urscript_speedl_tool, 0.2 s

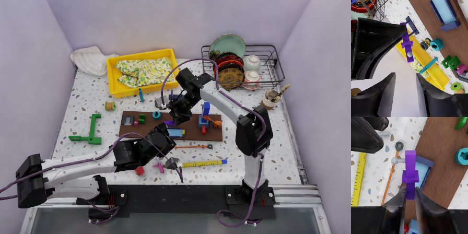R 2 832 438, -61 75 -28, -33 8 94, 12. L -50 782 383, 44 59 68, -57 77 -29, 32. Camera 966, 0 87 49, 100 -1 0

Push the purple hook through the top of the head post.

speedl(in_tool([0.000, 0.000, 0.000, 0.00, 0.00, 0.00]), a=5) # right
rq_move(255) # right
speedl(in_tool([0.018, 0.011, 0.017, 0.40, -0.23, -0.22]), a=5) # left
rq_move(160) # left
